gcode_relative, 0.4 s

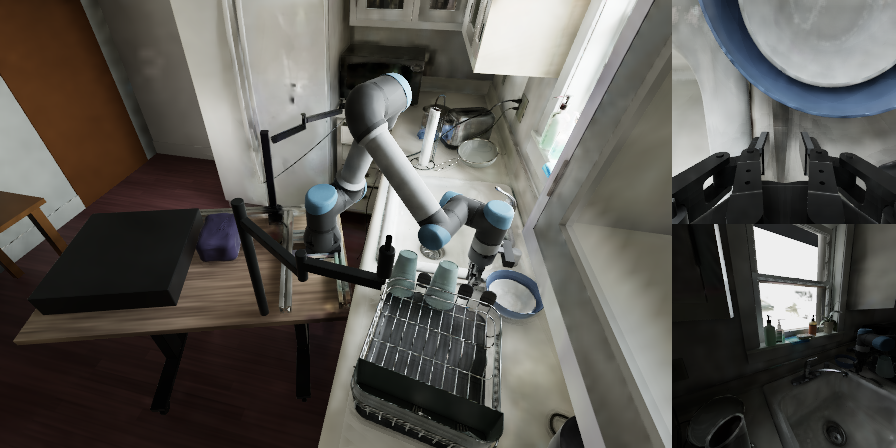R 471 -305 39, 0 0 -100, -32 -95 0, 28. Camera -25 -951 877, 6 75 -66, 100 -8 0

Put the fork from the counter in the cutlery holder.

G91 G1 X-0.4 Y0.3 Z-6.8 A0.0 B0.0 C0.0 S27.7
